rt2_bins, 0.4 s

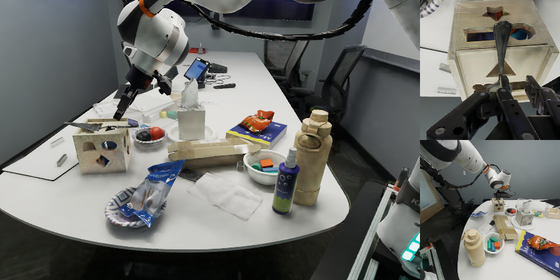R 783 219 182, 30 46 -84, -77 64 8, 26. Camera 71 567 467, 60 -66 -44, -73 -68 3

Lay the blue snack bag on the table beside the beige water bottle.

0 83 116 128 147 162 102 179
